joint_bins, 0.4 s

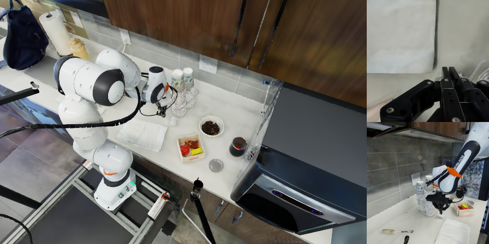R joints 7 0 -1 -151 -6 149 83, 421 36 91, -2 -6 -100, 95 30 -4, 7. Camera -139 -475 1106, 47 31 -82, 56 -83 0

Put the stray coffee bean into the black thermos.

113 118 114 122 120 126 124 0
